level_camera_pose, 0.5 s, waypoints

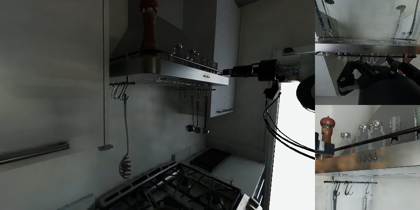R 291 -85 595, -71 0 71, -71 0 -71, 86. Camera 693, 0 9 100, 100 -2 0
R573479399429500571429500429086

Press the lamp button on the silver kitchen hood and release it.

done
